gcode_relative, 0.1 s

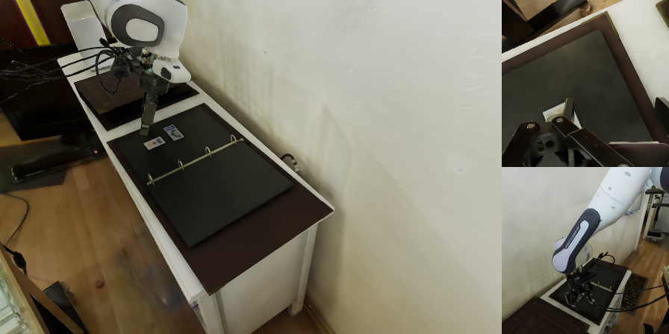R 490 149 31, -42 12 -90, 53 84 -14, 80. Camera 182 -589 570, 50 52 -69, 70 -72 -3

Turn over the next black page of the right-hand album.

G91 G1 X0.0 Y-0.1 Z-2.5 A0.0 B0.0 C0.0 S79.8
